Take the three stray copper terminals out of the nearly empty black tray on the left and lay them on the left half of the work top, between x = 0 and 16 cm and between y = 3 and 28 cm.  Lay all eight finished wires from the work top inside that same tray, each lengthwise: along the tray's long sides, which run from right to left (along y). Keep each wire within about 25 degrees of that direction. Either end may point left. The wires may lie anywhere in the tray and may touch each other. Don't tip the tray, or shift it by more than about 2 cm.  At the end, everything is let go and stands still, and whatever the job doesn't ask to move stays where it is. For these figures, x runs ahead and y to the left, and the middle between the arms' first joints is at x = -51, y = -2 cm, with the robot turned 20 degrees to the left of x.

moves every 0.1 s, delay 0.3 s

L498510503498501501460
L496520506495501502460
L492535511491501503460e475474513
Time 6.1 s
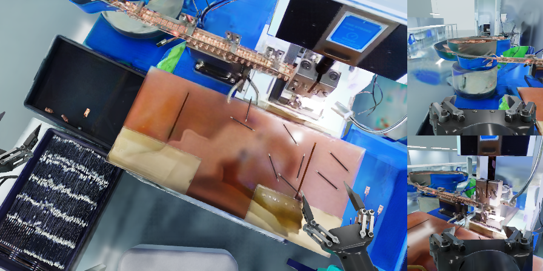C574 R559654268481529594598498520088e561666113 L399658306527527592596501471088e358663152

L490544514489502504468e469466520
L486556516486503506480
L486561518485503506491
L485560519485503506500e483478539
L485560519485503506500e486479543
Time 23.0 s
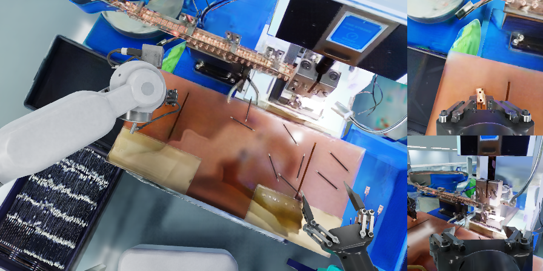C574 R559654268481529594598498520088e561666113 L473696332504593536599501487013e402599252

L500500500
hold
hold
L502500499500500500514
L502499499500500500514
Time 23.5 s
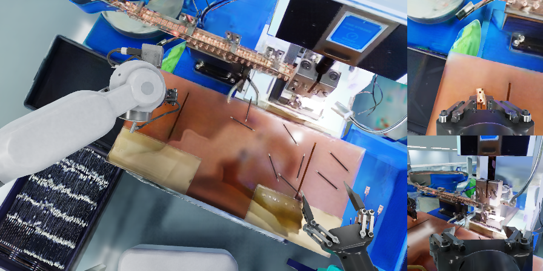C574 R559654268481529594598498520088e561666113 L472696333504593536599501487013e402599252

L501499499500500500511
hold
hold
hold
hold
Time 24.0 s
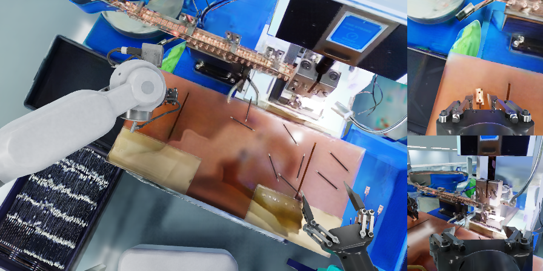C574 R559654268481529594598498520088e561666113 L473696333504593536599501487026e402599252

L496490500
L493480500
L479468502
L469462502
L451466504501500500473e460491483
L443472503501500500473e463472479
L436483501502501501483
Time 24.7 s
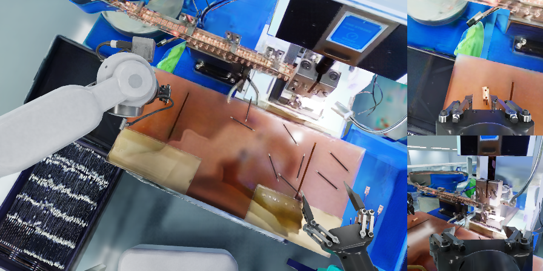C574 R559654268481529594598498520088e561666113 L467688332503593535599501487027e397594250

L430487502503503506500
L427498501502503508500e493453479
L427503502502503508500
L429513501502503508500
L433520501502503507500
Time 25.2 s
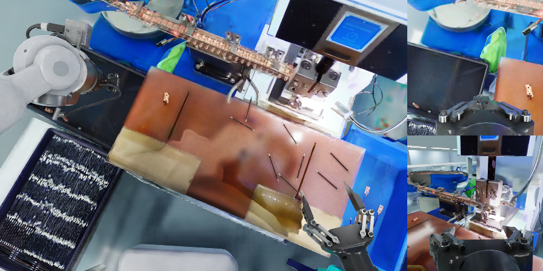C574 R559654268481529594598498520088e561666113 L438679334503593538599504483000e383578240

L442532501502503506500
L445541501502503506500e492511499
L451549501501503506500e500513506
L451550502501503507500
L457554502501503507500
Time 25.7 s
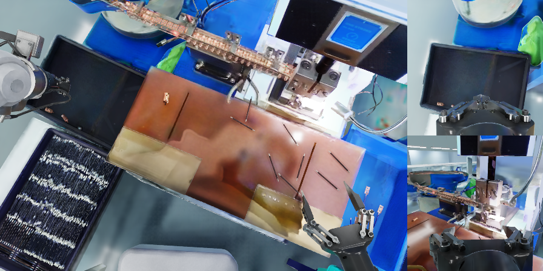C574 R559654268481529594598498520088e561666113 L404690337494590543596517477000e376576235

L459556502502503507500
L460558502502503507500
L462558502501504506500
L465559503501504506500
L465560503502503507500
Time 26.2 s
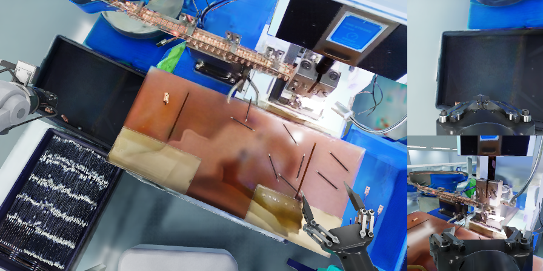C574 R559654268481529594598498520088e561666113 L384713340487587548592528473000e376587239

L473560501501502505500
L478558500
L485546502e508549499
L491537502e506543496
L498525502
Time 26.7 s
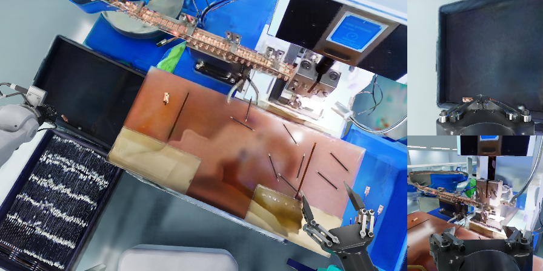C574 R559654268481529594598498520088e561666113 L369743342483585550588537468000e380609243

L500517502
L500507503
L500502502
L501499502
L501499502
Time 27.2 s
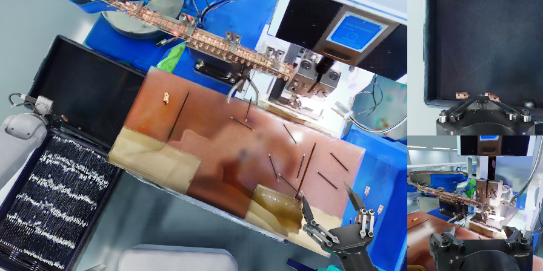C574 R559654268481529594598498520088e561666113 L366758342482584550587538468000e384625243

L501499502
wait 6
L498507501
L496514503
L494515502
L493512502
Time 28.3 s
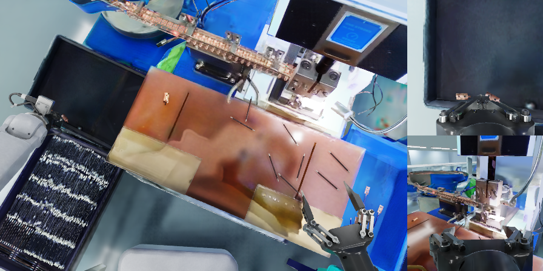C574 R559654268481529594598498520088e561666113 L366758342482584551587537469000e384626243

L494507502
L496504501
L498503501
L499504501
L500505500
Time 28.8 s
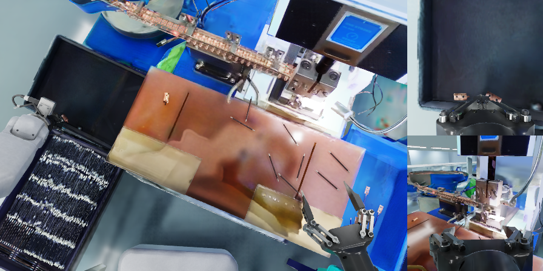C574 R559654268481529594598498520088e561666113 L364763343482584551587538468000e388634242

L500505500
L500502500
hold
hold
hold
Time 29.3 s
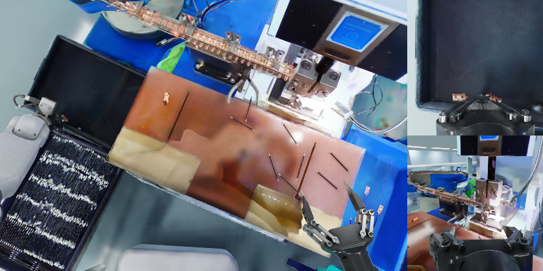C574 R559654268481529594598498520088e561666113 L364765344482585550587537468000e390637241

L504502498
L507502497499500500500
L507502497
L510502496498500497500
L512502494497501495500
L514502493496501494500
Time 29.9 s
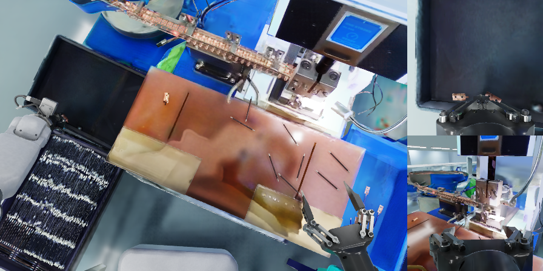C574 R559654268481529594598498520088e561666113 L364765344481584550587538469000e390637242

L512503492496501495500
L512503493496501496500
L512503492496501495500
L510503494497501497500
L509503494497501497500
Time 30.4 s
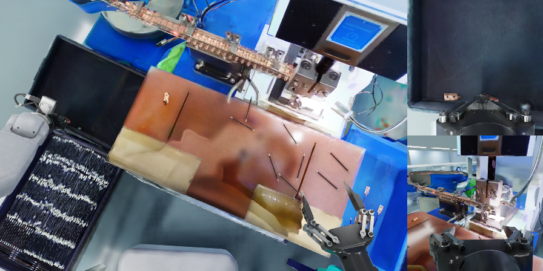C574 R559654268481529594598498520088e561666113 L369765341488588546589530466000e389635242

L512503493496501496500
L513503492496501496500
L514503492496501497500
L514503492496501497500
L514503492497501496500
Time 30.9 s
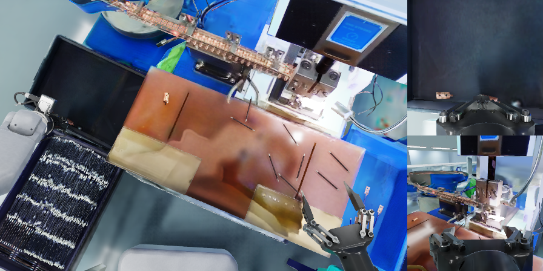C574 R559654268481529594598498520088e561666113 L372765339493591542590524463000e389634242

L511503494498501497500
L511503493497501497500
L513503492496501496500
L510503494497501498500
L510503495498501499500
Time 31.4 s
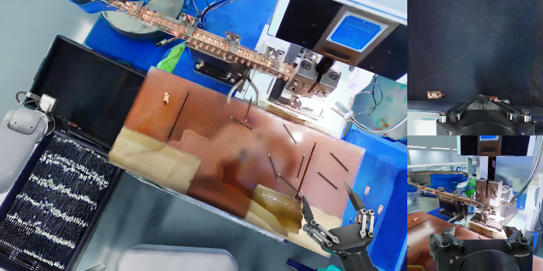C574 R559654268481529594598498520088e561666113 L375765337497592539590519462000e389633243

L513503493498501498500
L515503492497500498500
L515504491497500499500
L512503493
L512503494
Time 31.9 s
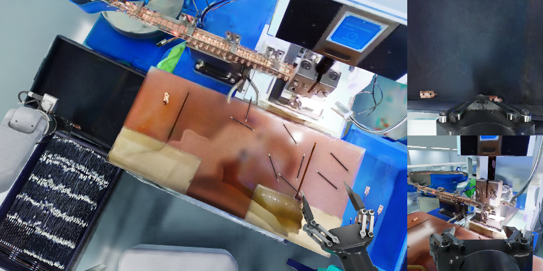C574 R559654268481529594598498520088e561666113 L379765335499594535591516461000e389632243

L511503494
L509503494
L508503495
L507503496
L506503496
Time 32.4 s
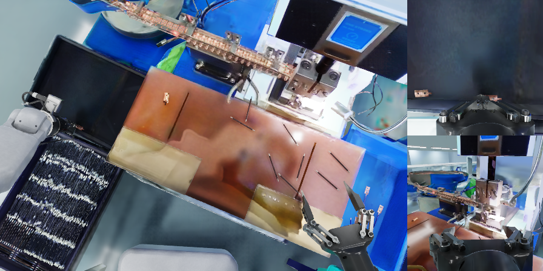C574 R559654268481529594598498520088e561666113 L381765334498594534590516460000e389631244

L506503496
L506503496
L506503496
L506503496
L503497497
L500491499
L504490497497501496540
L507491495496501493540
L505495494496501494540
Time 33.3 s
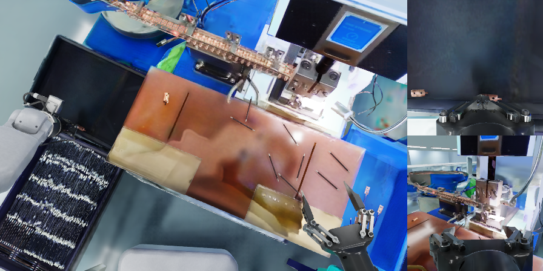C574 R559654268481529594598498520088e561666113 L382765333500594533590514460000e389630244

L501497495497501496523
L499500497499501498510
L498502497
L497501498
L496500499
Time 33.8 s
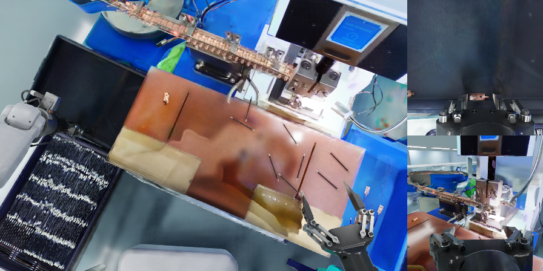C574 R559654268481529594598498520088e561666113 L388763329511596527590501457049e388628244

L495498501
L495498501
L495498501
L497499501
hold
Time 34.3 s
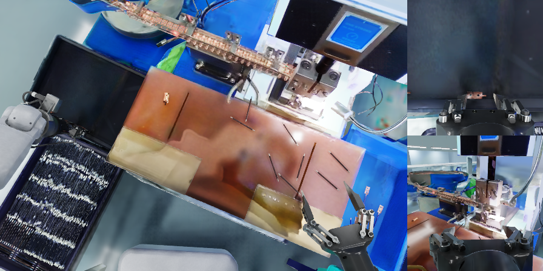C574 R559654268481529594598498520088e561666113 L388764329512596526590501456049e388629244

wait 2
L498501500498500501500
L497503499
L498505500
L500506498
L501505499
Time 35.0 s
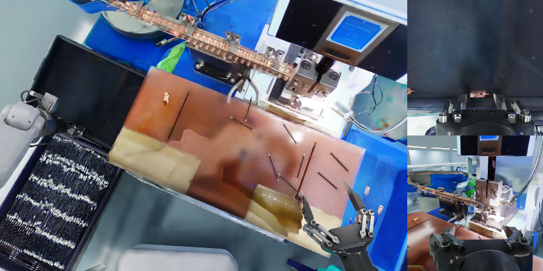C574 R559654268481529594598498520088e561666113 L387763329510596526590502457049e388629244

L502505499
L501504499
L502503499
L502501499
L502502498
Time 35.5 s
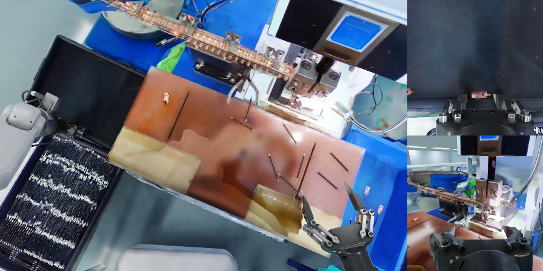C574 R559654268481529594598498520088e561666113 L386765329510596525590502457049e390631243

L501502498
L501502498
L501502498
L501501498
L501501498
L501501499499500500495
L501501499499500500495
L500501499499500500492
L500501499500500500492
L501501499500500500492
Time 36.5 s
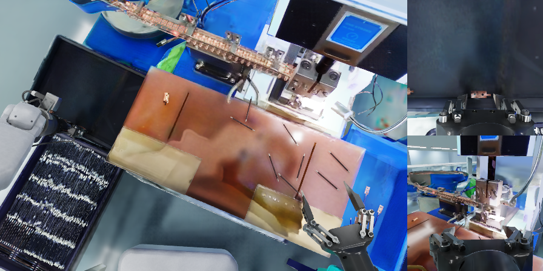C574 R559654268481529594598498520088e561666113 L387765329510596525590502457047e390632243

L501501499500500500492
L500501499500500500492
L500500500500500500492
L500500500500500500492
L500500500500500500495
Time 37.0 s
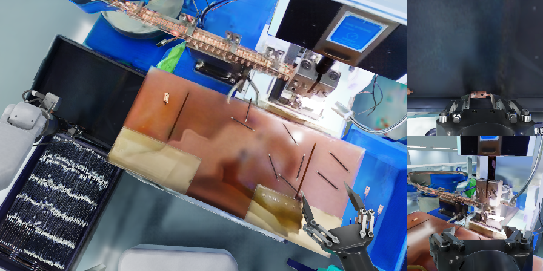C574 R559654268481529594598498520088e561666113 L387765329510596525590502457036e390632244

L500500500500500500495
L500500500500500500506
hold
hold
hold
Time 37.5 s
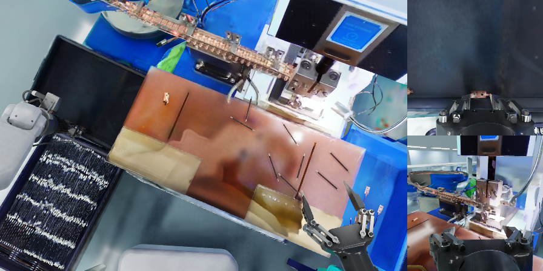C574 R559654268481529594598498520088e561666113 L387765329510596525590502457036e390631244

L500489500
L501478501
L503458504
L505444508
L511433510502497499500
L515429509502495499500
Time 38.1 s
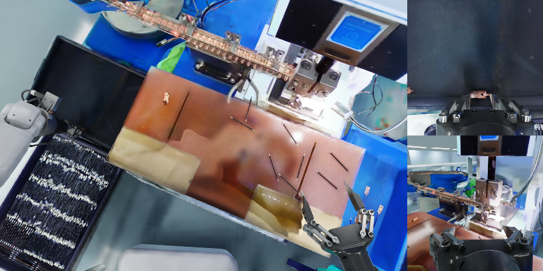C574 R559654268481529594598498520088e561666113 L387760328510597524590502457036e387625244

L521427509503494498500
L524427510503495498500
L525428509503495498500
L524428510503495498500
L526429509503495499500
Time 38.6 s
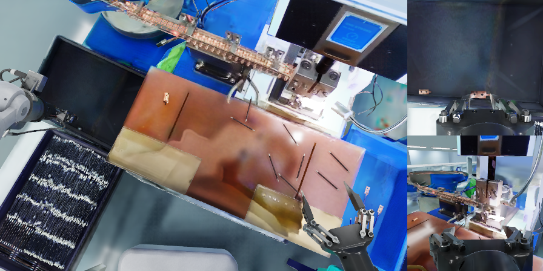C574 R559654268481529594598498520088e561666113 L394726330508596527593502465036e378596242

L526429509503495499500
L532434505503495500500
L535439504503495501500
L549452497503495501500e531458494
L556461495503495501500
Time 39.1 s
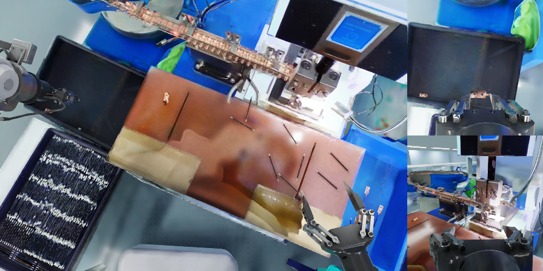C574 R559654268481529594598498520088e561666113 L407696333508595530597500474036e381575238

L564477488502496500500
L568486488503496499500
L569499485502497499500e508508509
L568506485e488536517
L566518485
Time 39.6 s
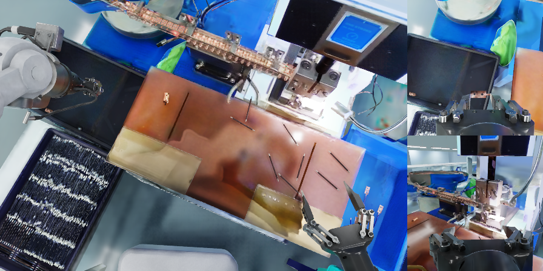C574 R559654268481529594598498520088e561666113 L433679329504594535599502485036e394559236

L561525487
L540528492e508537519
L527529495e501540516
L513522500
L507514502
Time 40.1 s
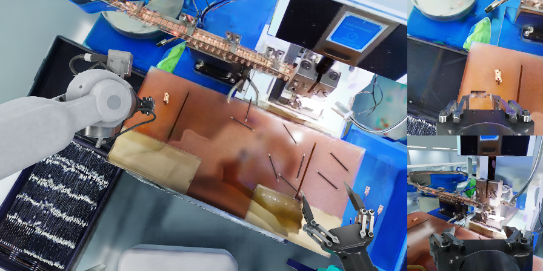C574 R559654268481529594598498520088e561666113 L464688321503593536599502486036e398572244

L503504505501499500514e496516503
L501499504501499500514e494513502
L501497503500499499511
L499496504
L499497504
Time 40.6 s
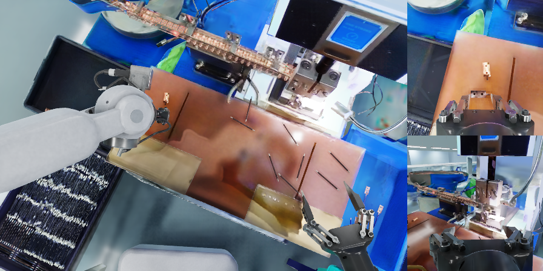C574 R559654268481529594598498520088e561666113 L467695320503593536599502486043e398582248

L500497503
L500498502
hold
hold
hold
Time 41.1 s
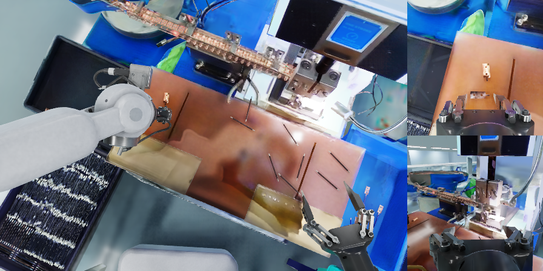C574 R559654268481529594598498520088e561666113 L467695321503593536599502487049e396584248

hold
L496488501
L492478501
L477467505e472499488
L465464506e463502485
L449471511500499498523
L440478513500500499523
L431487516504495501516
L429495517507490503500e465509479
